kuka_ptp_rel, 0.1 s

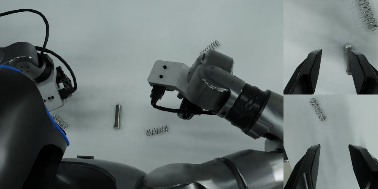R joints -44 -60 29 -39 24 80 62, 195 -116 102, -6 37 -93, 95 -26 -16, 38. L joints -67 71 -68 11 14 -42 -70, 247 196 53, -8 -2 -100, -41 91 2, 36. Camera -3 -198 708, 34 26 -90, 9 -96 -25

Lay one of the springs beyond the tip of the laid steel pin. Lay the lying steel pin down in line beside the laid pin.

R: PTP_REL {A1 -5.86, A2 2.92, A3 7.07, A4 2.11, A5 1.80, A6 0.51, A7 -2.36}
R: GRIP(36.6)
L: PTP_REL {A1 0.62, A2 0.25, A3 0.09, A4 1.96, A5 0.98, A6 -0.02, A7 1.32}
L: GRIP(36.7)
